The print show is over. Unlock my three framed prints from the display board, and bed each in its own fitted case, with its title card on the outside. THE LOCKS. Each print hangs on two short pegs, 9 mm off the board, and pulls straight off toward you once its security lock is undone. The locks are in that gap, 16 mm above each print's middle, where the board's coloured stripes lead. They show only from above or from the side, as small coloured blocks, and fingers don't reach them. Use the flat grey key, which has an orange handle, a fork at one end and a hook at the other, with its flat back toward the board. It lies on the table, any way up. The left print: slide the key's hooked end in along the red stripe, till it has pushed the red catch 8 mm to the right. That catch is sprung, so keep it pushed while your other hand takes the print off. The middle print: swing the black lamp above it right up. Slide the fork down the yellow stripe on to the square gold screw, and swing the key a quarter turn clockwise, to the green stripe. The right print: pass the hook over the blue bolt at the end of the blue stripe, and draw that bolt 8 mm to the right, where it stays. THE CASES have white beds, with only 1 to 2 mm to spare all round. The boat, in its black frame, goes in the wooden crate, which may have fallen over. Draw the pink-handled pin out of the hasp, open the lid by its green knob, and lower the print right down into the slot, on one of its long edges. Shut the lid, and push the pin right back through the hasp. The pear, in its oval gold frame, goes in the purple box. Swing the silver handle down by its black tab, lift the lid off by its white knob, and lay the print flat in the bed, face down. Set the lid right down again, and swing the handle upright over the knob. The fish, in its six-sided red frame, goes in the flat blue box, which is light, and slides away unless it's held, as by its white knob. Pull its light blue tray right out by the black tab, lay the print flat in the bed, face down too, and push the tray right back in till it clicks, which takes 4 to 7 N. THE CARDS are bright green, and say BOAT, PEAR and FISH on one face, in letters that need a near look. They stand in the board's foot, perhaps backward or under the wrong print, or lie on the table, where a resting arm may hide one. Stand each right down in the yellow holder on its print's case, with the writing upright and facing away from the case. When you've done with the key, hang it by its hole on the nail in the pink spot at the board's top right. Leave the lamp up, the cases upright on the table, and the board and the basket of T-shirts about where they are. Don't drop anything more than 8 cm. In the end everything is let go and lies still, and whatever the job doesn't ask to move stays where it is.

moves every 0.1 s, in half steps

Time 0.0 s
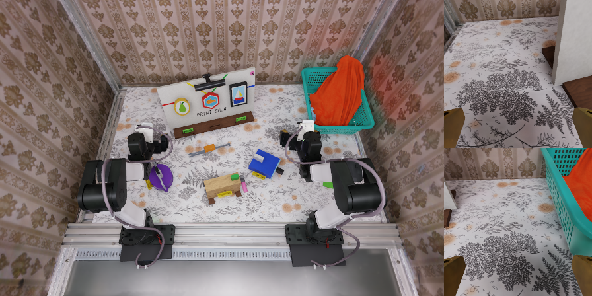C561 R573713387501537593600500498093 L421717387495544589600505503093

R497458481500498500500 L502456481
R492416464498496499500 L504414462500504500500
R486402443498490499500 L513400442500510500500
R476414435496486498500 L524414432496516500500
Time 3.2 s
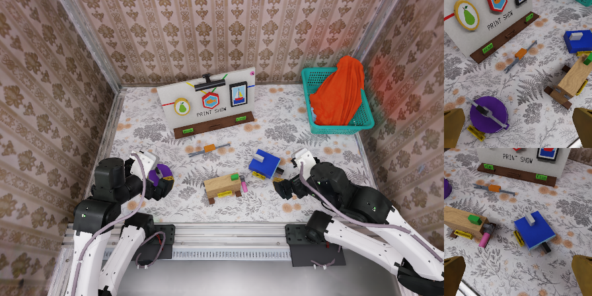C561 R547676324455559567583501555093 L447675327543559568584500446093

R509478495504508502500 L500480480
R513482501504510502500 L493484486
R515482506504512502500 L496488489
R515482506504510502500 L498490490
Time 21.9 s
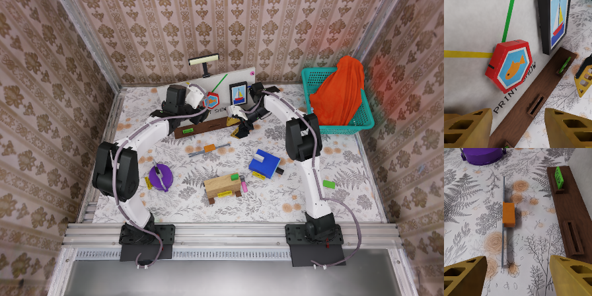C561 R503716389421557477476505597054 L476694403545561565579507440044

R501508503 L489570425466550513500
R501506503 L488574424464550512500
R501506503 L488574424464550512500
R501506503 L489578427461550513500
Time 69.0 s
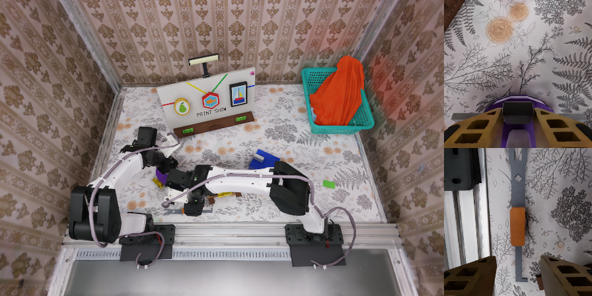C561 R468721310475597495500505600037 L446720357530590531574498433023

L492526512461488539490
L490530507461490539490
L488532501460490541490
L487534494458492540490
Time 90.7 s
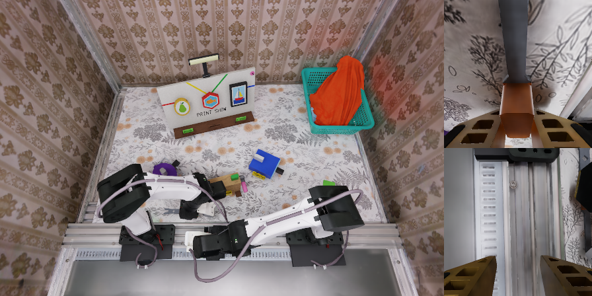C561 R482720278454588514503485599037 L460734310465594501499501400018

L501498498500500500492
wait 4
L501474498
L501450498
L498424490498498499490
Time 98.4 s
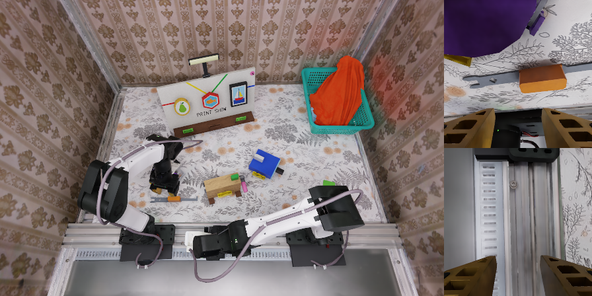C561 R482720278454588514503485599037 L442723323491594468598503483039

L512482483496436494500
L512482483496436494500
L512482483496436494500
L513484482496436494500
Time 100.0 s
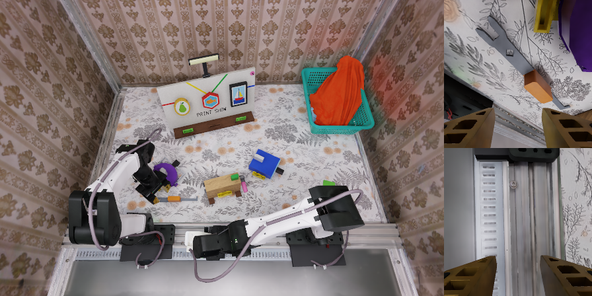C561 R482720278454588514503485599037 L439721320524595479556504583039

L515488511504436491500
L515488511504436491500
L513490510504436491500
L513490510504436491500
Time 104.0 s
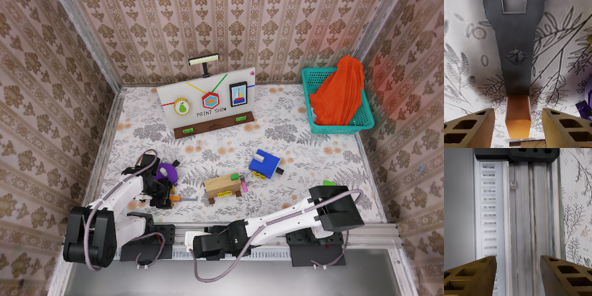C561 R482720278454588514503485599037 L446733322534594500500500600039

L498506499
L496506498
L497506497
L496504498
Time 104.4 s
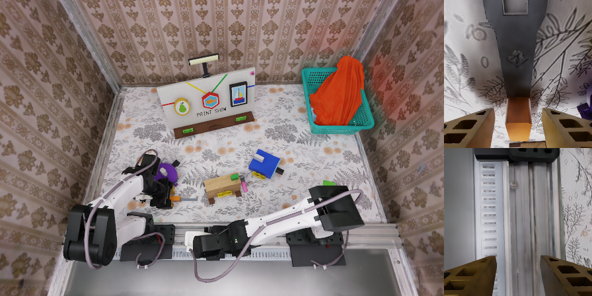C561 R482720278454588514503485599037 L446734321534594499499501600039

hold
hold
hold
hold
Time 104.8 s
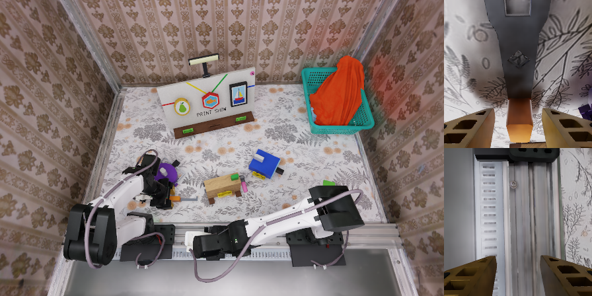C561 R482720278454588514503485599037 L446734321534594499499501600039

L497500501502500501470
L497500501502500501470
L497500501500500500484
L497500501500500500493
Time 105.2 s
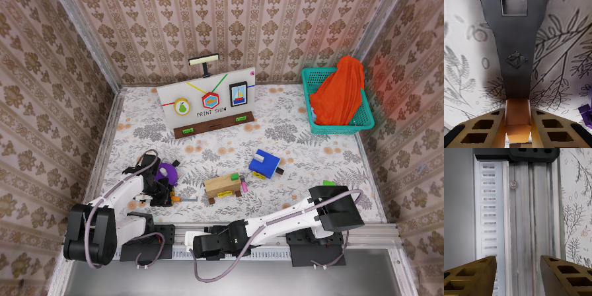C561 R482720278454588514503485599037 L446734321534594499499501600018

L498500499500502500492
L500500500500502500492
hold
hold
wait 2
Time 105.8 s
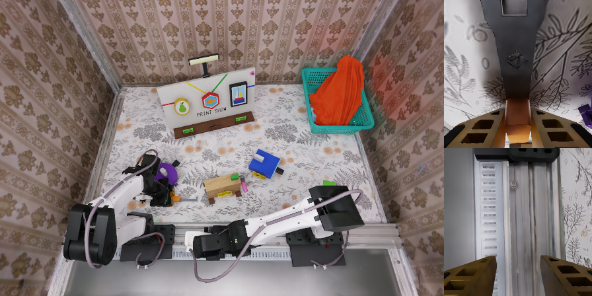C561 R482720278454588514503485599037 L446734321534594499500501600018

R485478535504510511540 L500470500
R470454568507520523540 L500440500
R455434596511528533526 L491414520511498500490
R442420616516534542506 L483398538522494499490
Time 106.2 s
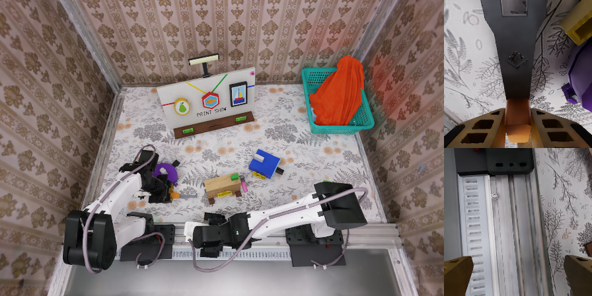C561 R479716286449584519513485598080 L446727325534594504500496600018

R440428611517532540500 L474414543525492498490
R442438601519528537500 L472434542525494498490
R443442593518524534500 L475446546527496499490
R439442593518524534500 L479448552531498499490
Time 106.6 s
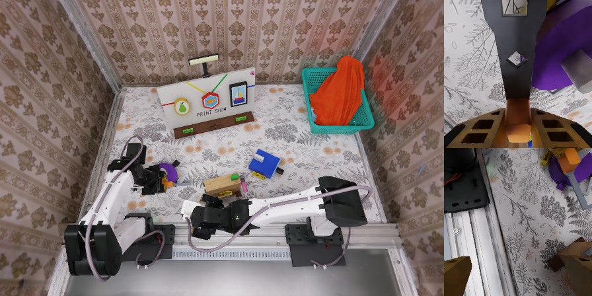C561 R474710301442575531528482594082 L441718332533593517495484599018

R437444597518524534500 L481442562538498497490
R434444600517526536500 L482440571543496497490
R442454573516518529500 L491448560537498497490
R443460575516518527500 L492446567541500496490
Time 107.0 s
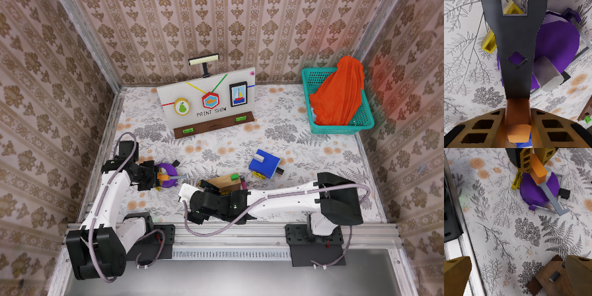C561 R470705312438567541539481590082 L437715337531591527492474596018

R444460582516520527500 L491442575545498496490
R439458598517524530500 L486436586552496497490
R450462583515522526500 L492442573543498497490
R453462582516522527500 L492442573545500498490
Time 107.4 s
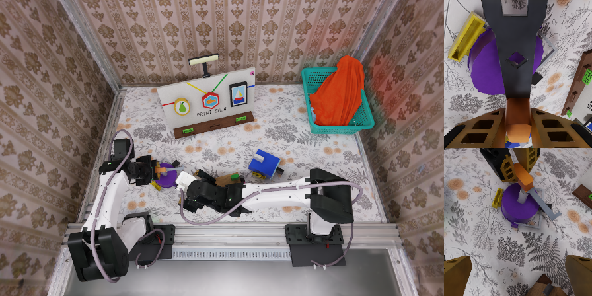C561 R466703323437560549549481585082 L434712344530587540490461592018

R453460586518522528500 L489440578549498498490
R450460603519524530500 L483436587553496499490
R459464587517522525500 L491444570545498498490
R464462587516522527500 L489448569544500500490
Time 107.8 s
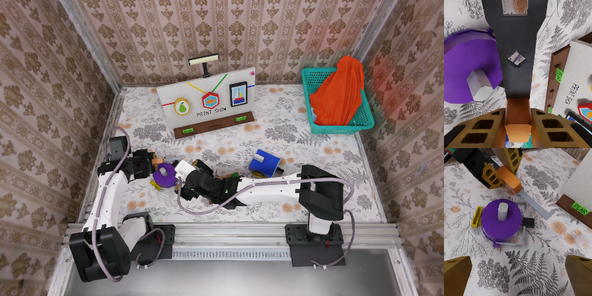C561 R463701334438553558557481580082 L431708352527580553489448584018

R460460590518522528500 L488450571546498501490
R458460604519526530500 L483448578550496500490
R466468588517522525500 L489454565542498499490
R474470589517524525500 L487450569544498500490
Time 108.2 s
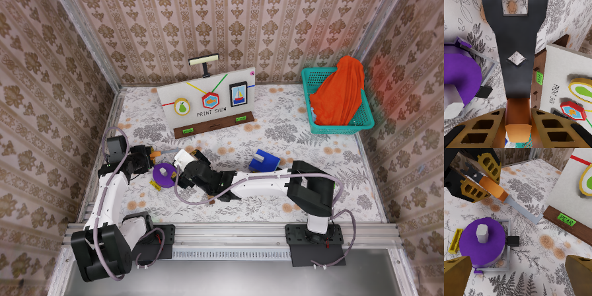C561 R460700345439545566566482573082 L429706359524573564488436576018

R475468592519524526500 L485448574546496501490
R472468608520528529500 L481448581551494503490
R478472589517524525500 L485450568543496502490
R484474589517524525500 L483444569545494502490
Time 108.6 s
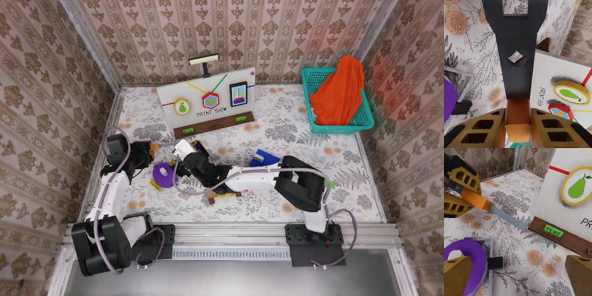C561 R458699356443537573574484565082 L427706366522565573489427567018

R484472591519524526500 L478438575549492504490
R481474607520528529500 L473440580552490506490
R488480617522532529500 L469442585556490507490
R493486619522534529500 L466436586560488509490
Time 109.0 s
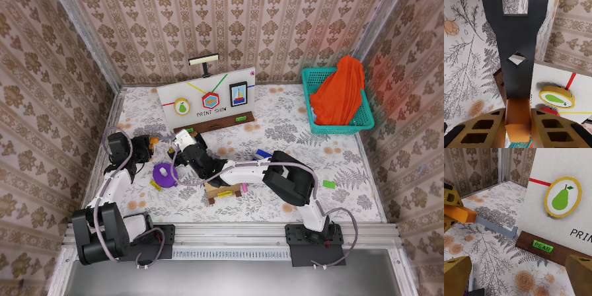C561 R457699369449528581582487556082 L424706374519555582489419557018

R494488611523532528500 L466430586561488510490
R494492607525532528500 L466424586565486511490
R497496606525532528500 L466420588567486512490
R499498600525532528500 L469420580565488511490
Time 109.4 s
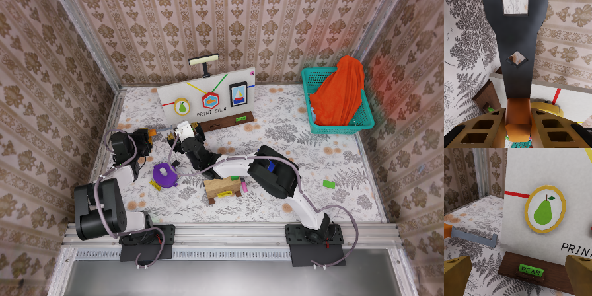C561 R456701384458517589589491544082 L420707384513542590491410543018

R504504600523532528500 L476418564555490509490
R507504602523534528500 L484414546548494506490
R507506597523532528500 L489418535540496504490
R505504588517524521500 L491430531531496503490
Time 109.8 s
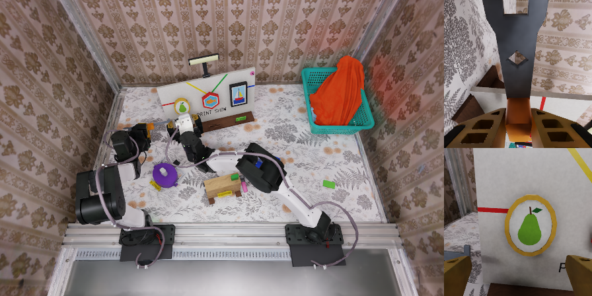C561 R455702398469505595595497531082 L418704389510531594494406532018

R501502577511516514500 L493442532526496501490
R501498553509510509500 L492444534524496500490
R501502533507506505500 L490440537526498501490
R502520516 L492436547526498501490
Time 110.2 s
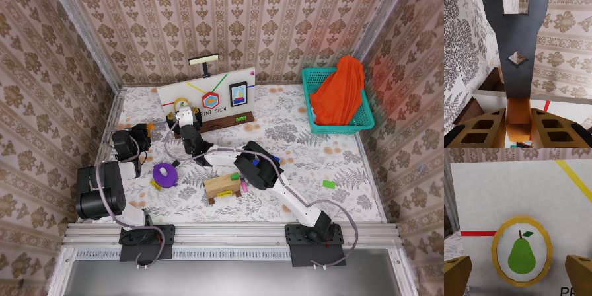C561 R455699405472500596596501528082 L418706390510532594493406533018

R501528512 L498434554528498501490
R501528512 L503436558526498501490
R501528512 L502438555526496501490
R502524510 L506436546526498501490
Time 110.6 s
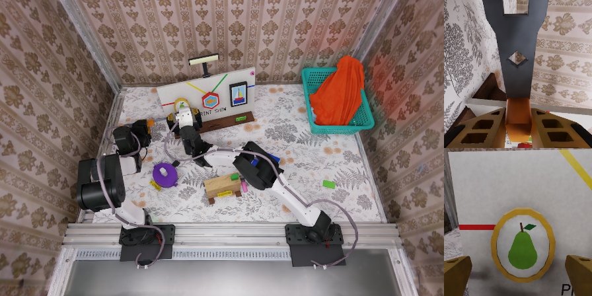C561 R454702405472501596596499528082 L417707395509532594494406533018

R505510509 L505436544526498501490
R506492507503504503500 L501438542526498501490
R504482506504502506500 L499438546527498499490
R503482503504502506500 L502440545525498498490
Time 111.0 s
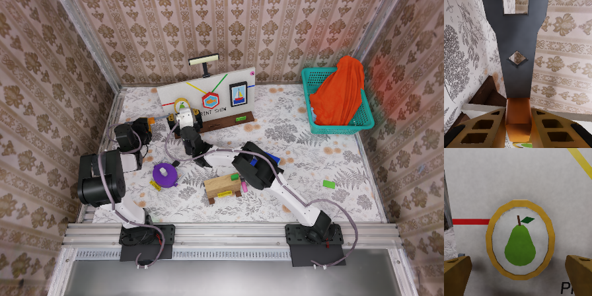C561 R455703406473500596596500527082 L417707398508532594494406532018

R502492501 L502438545525500498490
L503436543526500501490
L504438541524500500490
L505440533524500500490
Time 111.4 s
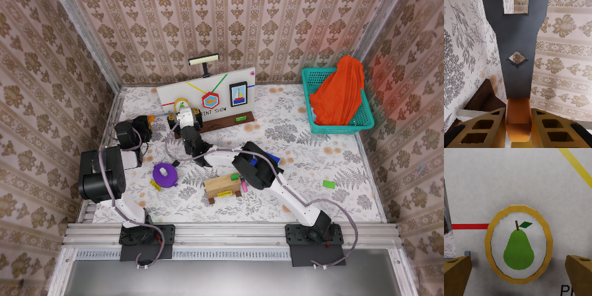C561 R455702406474499597597501526082 L417707401508531595494405532018

L505438528524500500490
L504440526524500500490
L504440526524500500490
L505440524524500500490
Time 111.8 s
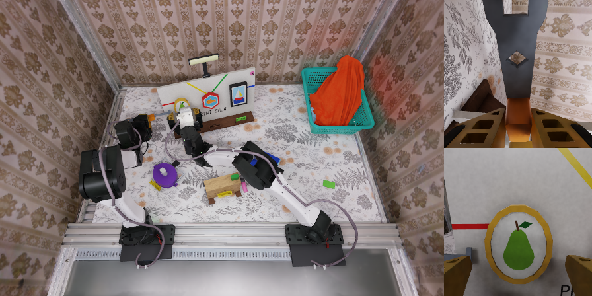C561 R455702406474499597597501526082 L417706402509530595494405530018

L504444521522498499490
L502456514518498499490
L500472509511498500490
L498484504506500501490
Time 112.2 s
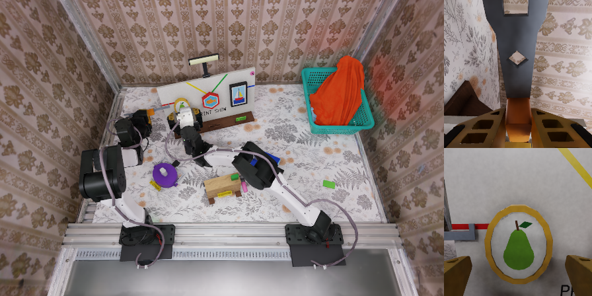C561 R455702406474499597597501526082 L417701404508522597493403523018

L499492502
hold
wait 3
L505500502
L510500507
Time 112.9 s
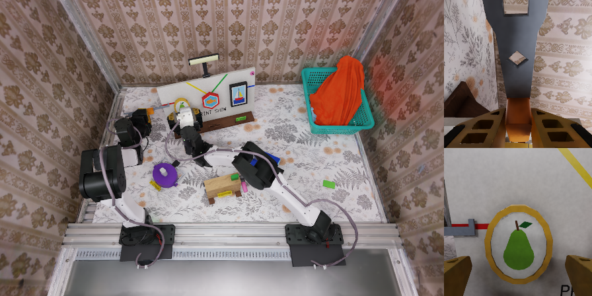C561 R455702406474499597597501526082 L417700404508521597493403521018

L526500511
L538502513
L542508510
L534514508
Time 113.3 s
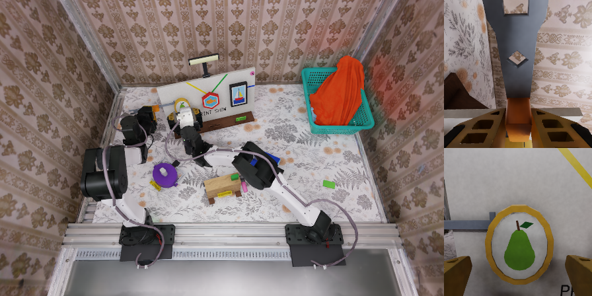C561 R455702406474499597597501526082 L424698406510519598494402520018

L521516507496494498490
L517514505
L515510506
L513506506
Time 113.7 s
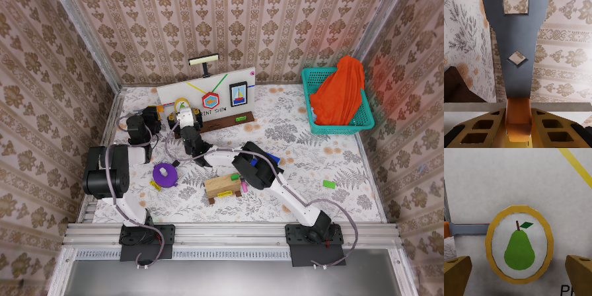C561 R455702406474499597597501526082 L427699407509520597494402521018

L513506506
L517506505
L521506507
L519506506
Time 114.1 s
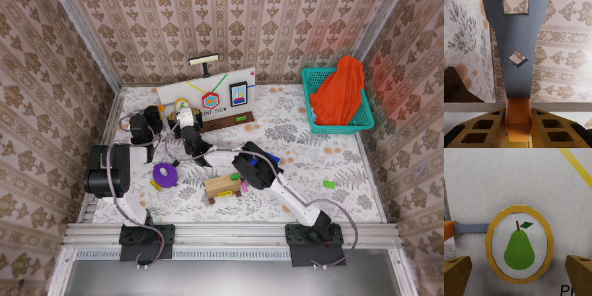C561 R455702406474499597597501526082 L428699408507520598493402521018

L515506505
L512504503
L510504502
L513504501
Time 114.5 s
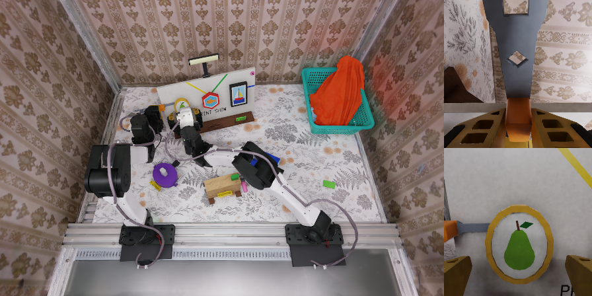C561 R455702406474499597597501526082 L429699408506520598493402521018

L513504501
L511504500
L509504500
L509504500
L508504501
L508504501
L508504501
L508504501
L508504501
L509504500
L509504500
R498500510 L508504501
R494500519 L509504500
R493498525 L507504499
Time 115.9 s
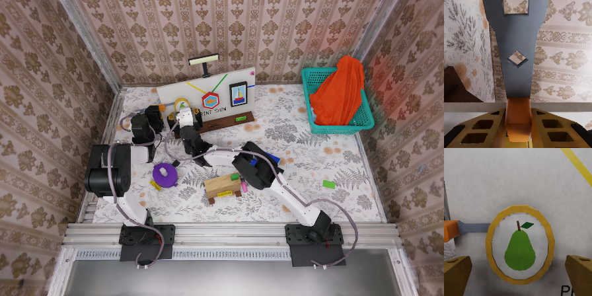C561 R454702407474499597597500526082 L429699408506520598493402521018

R494500524 L509504500
R497510523 L509504500
R495518522 L509504500
R492518523 L506504501
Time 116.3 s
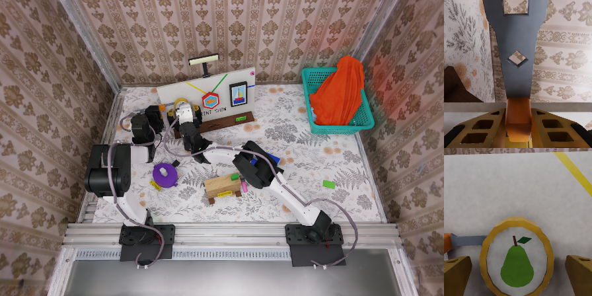C561 R455701410476499597597501524082 L429699408506520598493402521018

R489516524500498500500 L509504500
R489514524 L509504500
R490512517 L509504500
R493514510 L509504500
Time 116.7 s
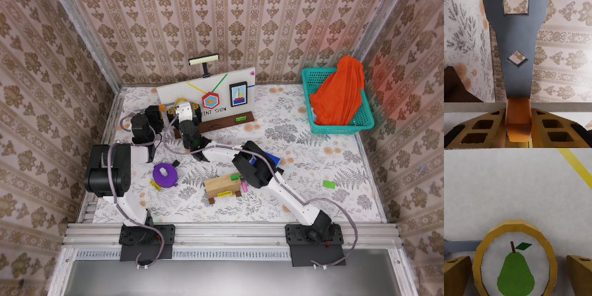C561 R454701413477498597597501523082 L429699408506520598493402521018

R493512506 L509504500
R493510506 L509504500
R491510505 L509504500
R491510505 L507504499
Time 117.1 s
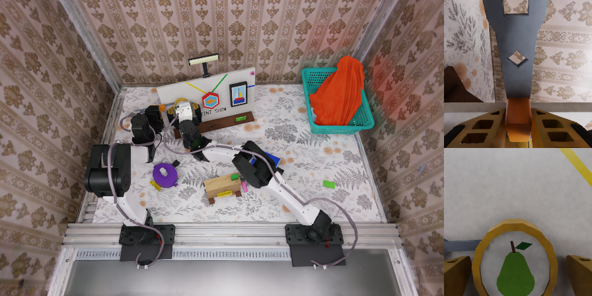C561 R454701413476498597597501524082 L429699408506520598493402521018

R493510506 L509504500
R497508503 L509504500
L507504499
L507504499
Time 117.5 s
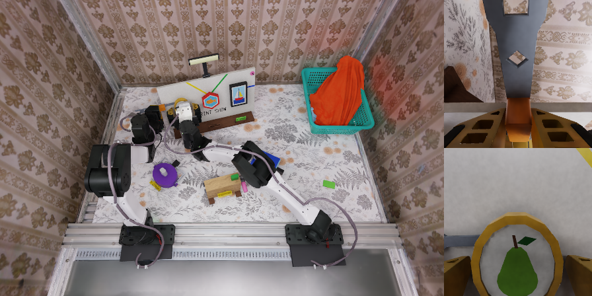C561 R453703413475499597597501525082 L429699408506520598493402521018

L507504499
R500496500 L509504500
L507504499
L507504499
L507504499
L507504499
L509504500
R500496500502500501474 L509504500
R500498500502500501474 L507504499
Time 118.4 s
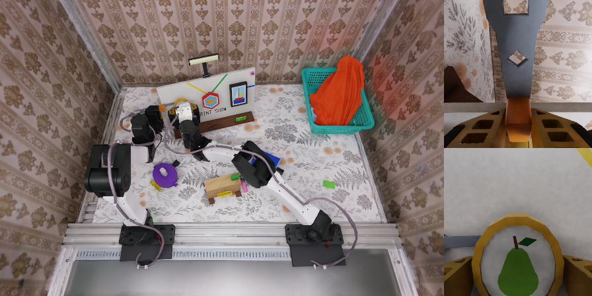C561 R453703413474499597597501526069 L429699408506520598493402521018

R500498500502500501486 L507504499
R502498501502502501491 L509504500
R502498501502502501491 L507504499
R502498501502502501491 L507504499
L507504499
L507504499
L507504499
L507504499
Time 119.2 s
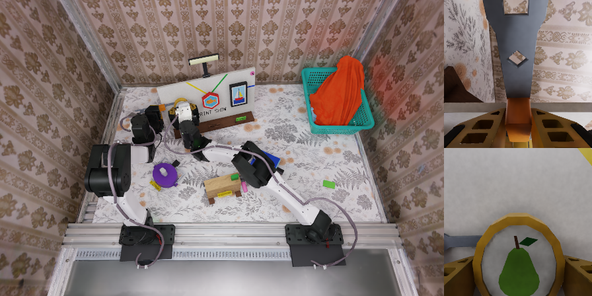C561 R453703413474498597597501526067 L429699408506520598493402521018

L507504499
L507504499
L507504499
L507504499
L507504499
L507504499
L507504499
L507504499
L507504499
R501496492 L507504499
R501496487 L507504499
R504496482 L507504499
R505494478 L507504499
R511494476 L507504499
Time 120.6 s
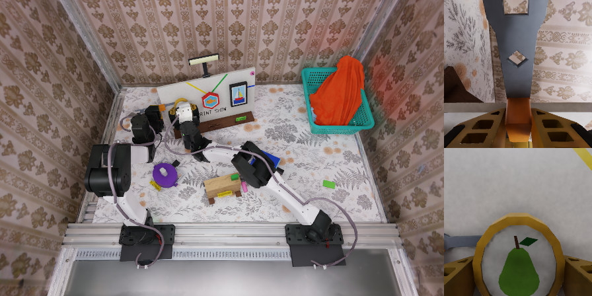C561 R453703413474496596596502526067 L429699408506520598493402520018

R511494474 L507504499
R510496478495502496490 L507504499
R508496482493502495490 L507504499
R507496484492504492490 L507504499
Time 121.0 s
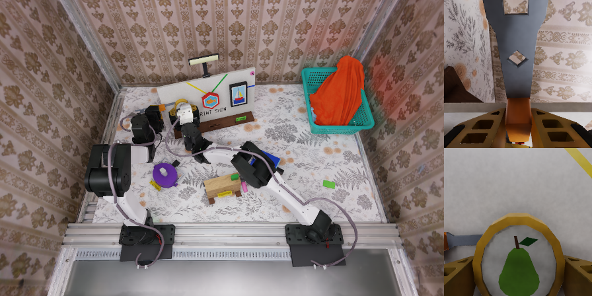C561 R454702412473494596596503527067 L429699408506520598493402520018

R507496484492504492490 L507504499
R507496484492504492490 L507504499
R507496484492504492490 L507504499
R508496488494502493490 L507504499
R503494493 L507502499
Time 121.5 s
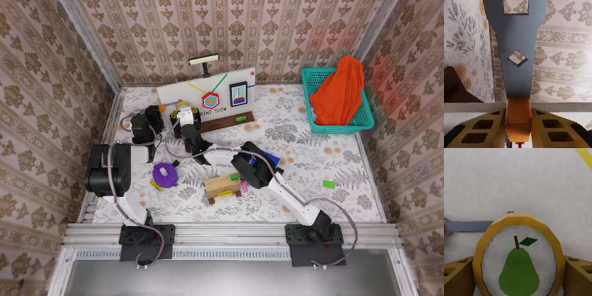C561 R455706410475500597597499525067 L429699408506520598493402520018

R499478497 L507504499
R496464498503500508490 L507504499
R496462500505498509490 L507504499
R496472500503498508490 L507502499
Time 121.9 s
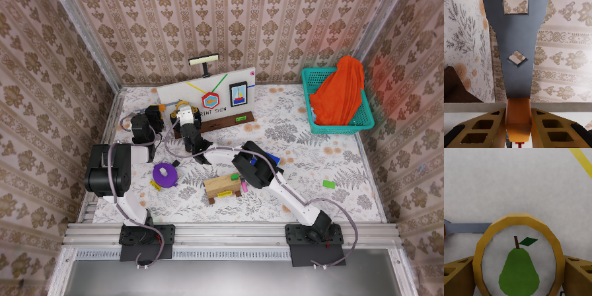C561 R455703410475500597597499525067 L429699408506520598493402520018

R496486500502498505490 L507504499
R496496500 L507504499
R496500500 L507504499
R496498500 L507504499
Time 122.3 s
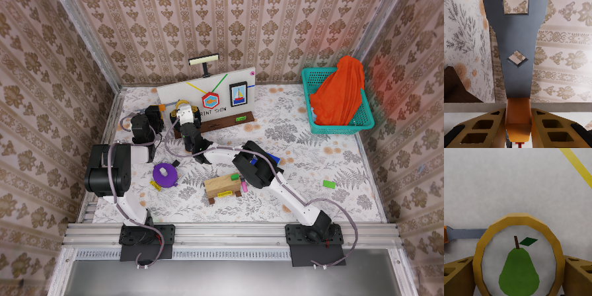C561 R455702410475499597597500525067 L429699408506520598493402520018

R496498500 L507504499
R496498500 L507504499
R496498500 L507504499
L507504499
L507504499
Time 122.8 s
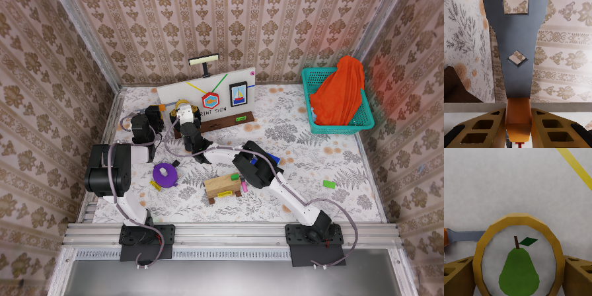C561 R455702410475499597597500525067 L429699408506520598493402520018

L507504499
R498506499 L507504499
R498506499 L507502499
R500506500 L507504499
R509492475501496503490 L487504494
R518478449503494503490 L465504489
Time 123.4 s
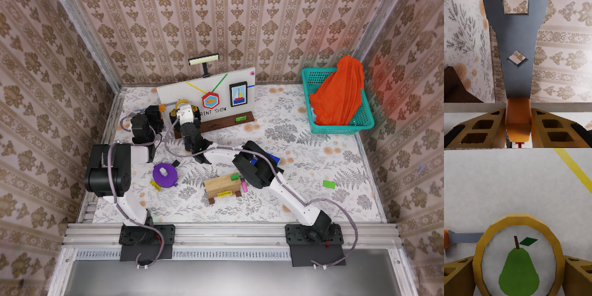C561 R456702409475499597597500525067 L429699408506520598493402520018

R527468429503490503490 L448504484
R533432431507486510490 L435504480
R538402445510482517490 L428506475
R546392455513482521490 L425506471
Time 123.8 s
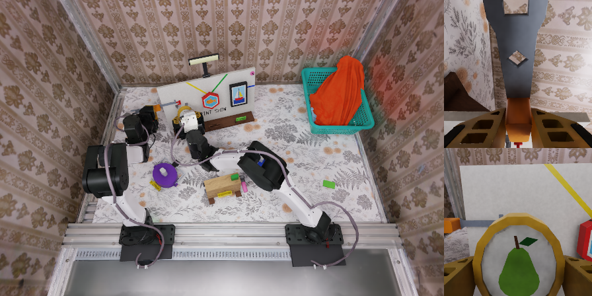C561 R460696398468498595595501532067 L423699407510520598491403521018

R536420472510486517490 L438506472
R535434470510484513490 L448502459498496505490
R538448464507482510490 L457498448497496507490
R548450456506478507490 L458492437498496505490
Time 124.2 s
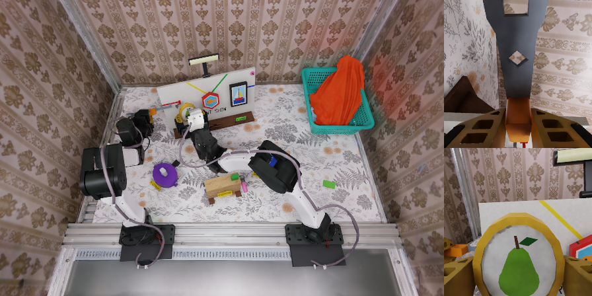C561 R464686391460492591591506540067 L419701404511522597491403523018

R538450469505484509490 L462482448501494507490
R540436470508482512490 L469492456489494504490
R544438465510482513490 L478510460478496501490
R555446454509478510490 L479522458469496497490
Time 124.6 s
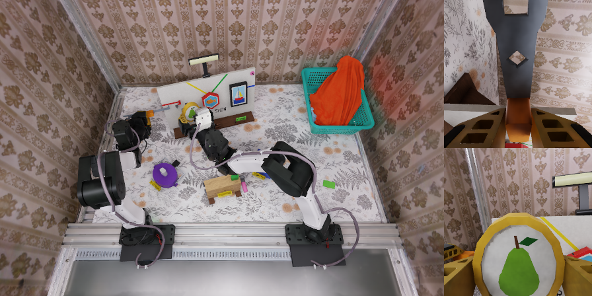C561 R469676385452487587587510549067 L418699400512524596491404525018

R542456468507484510490 L477520463472494499490
R541450466507482510490 L475522467470494498490
R544450460507480510490 L476520470469494497490
R555452450507476510490 L479516469467494496490
